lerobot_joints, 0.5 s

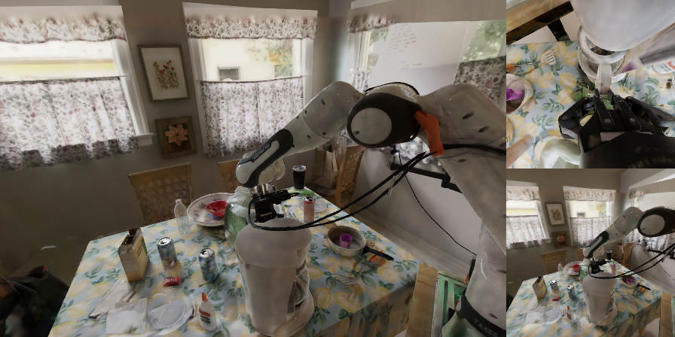R joints 8 38 -11 -95 16 109 19, 573 28 166, -38 17 -91, 47 88 -3, 26. Camera 158 552 722, 63 -68 -36, -75 -66 -7
{"j1.pos": 8.2, "j2.pos": 38.2, "j3.pos": -11.3, "j4.pos": -95.3, "j5.pos": 16.3, "j6.pos": 109.3, "j7.pos": 19.0, "grip.pos": 29}

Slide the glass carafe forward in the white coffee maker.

{"j1.pos": 7.8, "j2.pos": 35.4, "j3.pos": -11.7, "j4.pos": -99.9, "j5.pos": 17.9, "j6.pos": 112.8, "j7.pos": 19.6, "grip.pos": 0}
